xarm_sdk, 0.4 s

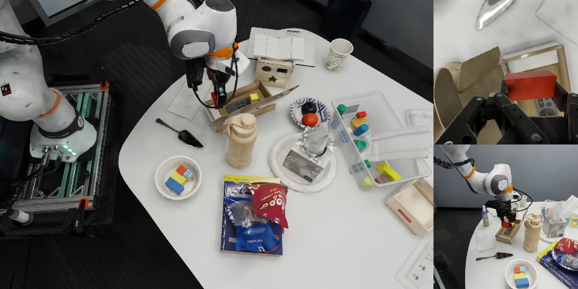R 507 69 152, -2 -7 -100, -9 99 -6, 58. Camera 468 -508 918, 3 46 -88, 100 -6 0
arm.set_servo_cartesian([506.7, 69.0, 151.8, -176.4, -1.4, -174.7])
arm.set_gripper_position(568)

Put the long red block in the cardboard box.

arm.set_servo_cartesian([564.0, 111.3, 148.0, -178.5, -4.4, -166.4])
arm.set_gripper_position(327)
